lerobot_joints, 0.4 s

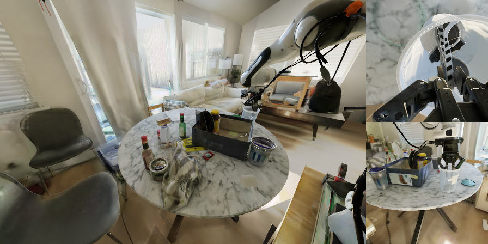R joints -20 39 -24 -93 12 126 104, 507 -450 100, -9 -4 -100, 48 -88 -1, 21. Camera 192 455 454, 71 -54 -45, -61 -79 -3
{"j1.pos": -19.9, "j2.pos": 38.7, "j3.pos": -24.2, "j4.pos": -93.1, "j5.pos": 11.9, "j6.pos": 126.3, "j7.pos": 103.6, "grip.pos": 23}

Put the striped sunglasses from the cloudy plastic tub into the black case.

{"j1.pos": -20.0, "j2.pos": 38.8, "j3.pos": -24.2, "j4.pos": -93.0, "j5.pos": 12.0, "j6.pos": 126.4, "j7.pos": 102.8, "grip.pos": 23}
